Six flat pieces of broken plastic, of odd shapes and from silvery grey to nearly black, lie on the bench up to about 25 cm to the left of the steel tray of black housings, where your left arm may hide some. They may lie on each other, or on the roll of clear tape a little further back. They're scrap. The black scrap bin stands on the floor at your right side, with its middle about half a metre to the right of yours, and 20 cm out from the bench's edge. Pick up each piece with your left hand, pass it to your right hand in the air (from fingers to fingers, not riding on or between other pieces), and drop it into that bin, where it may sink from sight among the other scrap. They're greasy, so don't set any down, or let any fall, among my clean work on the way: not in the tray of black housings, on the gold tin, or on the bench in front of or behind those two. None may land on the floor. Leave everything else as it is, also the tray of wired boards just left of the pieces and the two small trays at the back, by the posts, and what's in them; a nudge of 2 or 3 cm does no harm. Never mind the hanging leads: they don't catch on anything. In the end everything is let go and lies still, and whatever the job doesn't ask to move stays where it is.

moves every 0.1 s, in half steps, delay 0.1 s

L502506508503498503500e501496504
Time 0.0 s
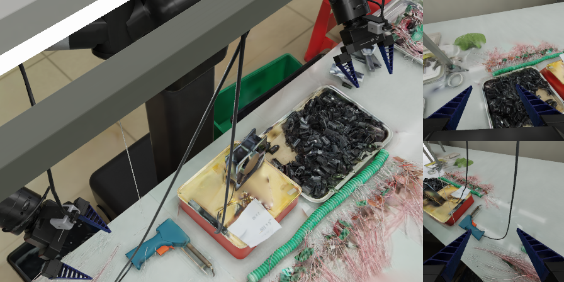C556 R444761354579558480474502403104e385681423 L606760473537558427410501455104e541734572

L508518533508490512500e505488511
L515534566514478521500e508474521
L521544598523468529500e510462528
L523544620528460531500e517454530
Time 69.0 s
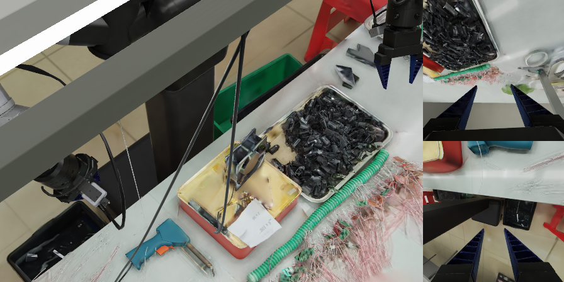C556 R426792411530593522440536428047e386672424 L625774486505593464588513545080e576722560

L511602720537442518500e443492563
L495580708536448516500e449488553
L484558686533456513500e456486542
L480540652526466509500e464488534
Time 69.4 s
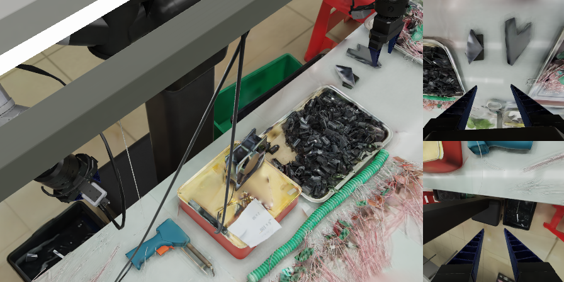C556 R426792411530593522440536428047e386672424 L626790524503599488567507574080e567721570

L482526614519474507500e472490525
L487514569512484505500e485494513
L493506527505494503500e493498506
L497502505
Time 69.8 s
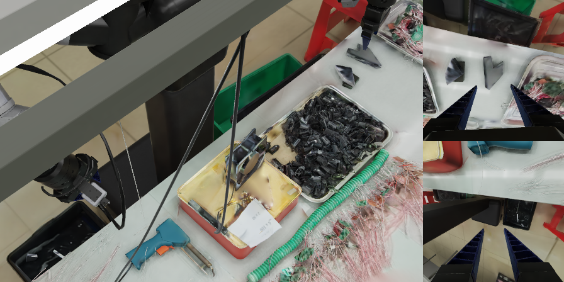C556 R426792411530593522440536428047e386672424 L623795544500600500554500584080e562719575

hold
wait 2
L498524501
L498544499
L497554497
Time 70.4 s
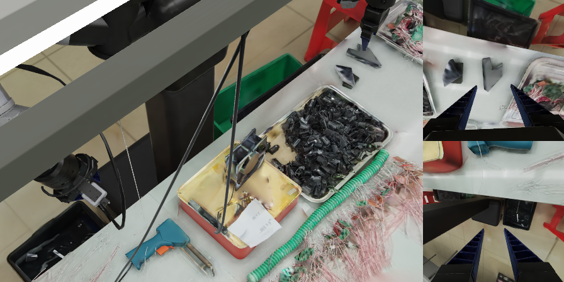C556 R426792411530593522440536428047e386672424 L622798545500600501553500584080e562720574

L499554496
L497542497
L499530496
L501520498
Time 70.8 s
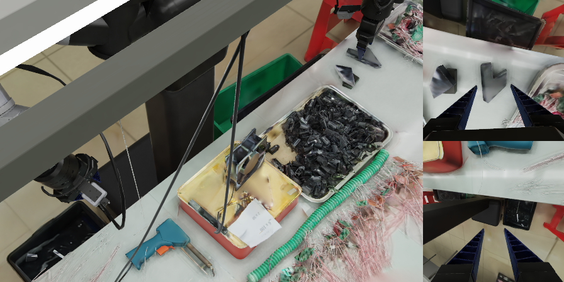C556 R426792411530593522440536428047e386672424 L622807545499600501553500585080e561724572

L499514498
L501506498499500498460
L501502498499500498460
L501502498500500500460
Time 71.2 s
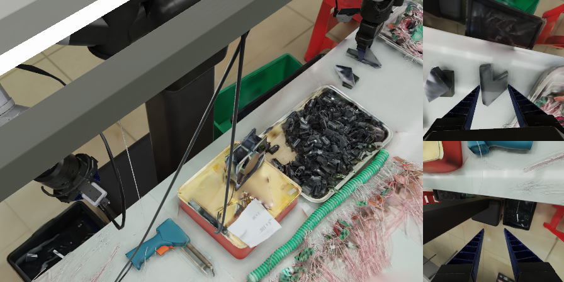C556 R426792411530593522440536428047e386672424 L622809544500600500553500585063e561725572

L500502500500500500460
L500502500500500500460
L500502500500500500460
L500488500
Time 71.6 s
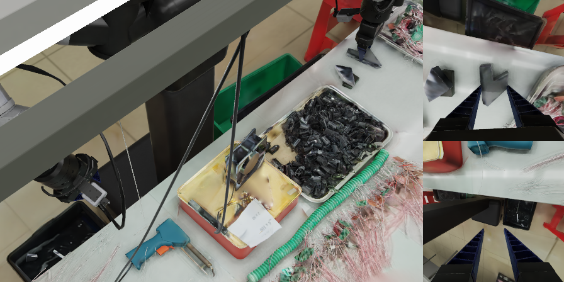C556 R426792411530593522440536428047e386672424 L622809544500600500553500585059e561725572

L500476500
L502456499
L502444499
L504464499
